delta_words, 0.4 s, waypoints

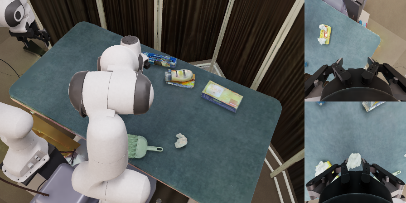R -86 1064 760, 0 100 -2, 76 -1 -65, 42. L -547 897 890, -1 100 0, -100 -1 0, 84. Camera 1179, 1 84 54, 100 -1 0

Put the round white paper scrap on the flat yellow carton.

R left 171 down 4 away 1 tipaway 1 ccw 20 close 40 L open 1
